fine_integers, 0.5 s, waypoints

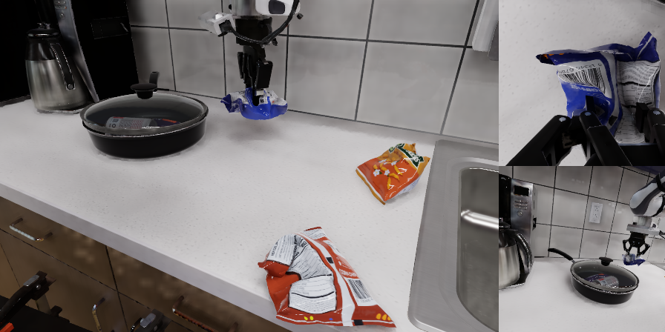R 680 -78 100, -1 0 -100, 75 66 0, 39. Camera -10 -328 323, 82 31 -47, 35 -94 -1
68014,-7775,10037,-12899,-28582,41,3872

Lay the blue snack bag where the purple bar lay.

65412,-5023,14359,-13924,-28114,2,3822
